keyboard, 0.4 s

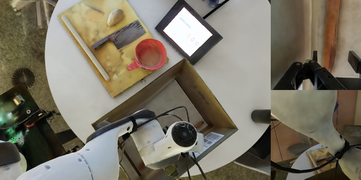R 209 798 -144, 16 96 -24, -56 29 78, 59. Camera 933, 5 99 12, 100 -5 0

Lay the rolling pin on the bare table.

> d3 f9 s2 x14
